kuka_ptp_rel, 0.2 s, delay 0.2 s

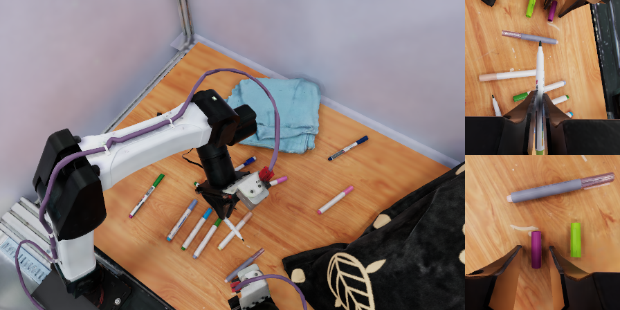R joints 60 84 26 13 1 0, 161 -28 19, 36 61 -71, 86 -51 0, 30. L joints -19 115 96 -86 46 83, 272 106 138, -42 -62 -67, -91 24 35, 9. Camera 148 2 772, 36 24 -90, 54 -84 -1

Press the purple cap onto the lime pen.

R: PTP_REL {A1 -0.09, A2 0.12, A3 0.33, A4 -0.40, A5 0.22, A6 -0.15}
R: GRIP(0.0)
L: GRIP(0.0)
